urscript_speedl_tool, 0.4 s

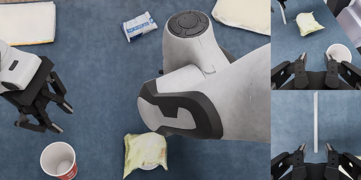R 119 759 343, 10 100 -1, -5 0 -100, 42. L -163 667 271, 48 85 -20, -36 -1 -93, 40. Camera 842, 0 89 45, 100 0 0

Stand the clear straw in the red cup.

speedl(in_tool([-0.001, 0.000, 0.000, 0.00, 0.00, 0.00]), a=5) # right
rq_move(129) # right
speedl(in_tool([-0.118, 0.000, -0.063, -0.13, 0.09, 0.23]), a=5) # left
rq_move(134) # left
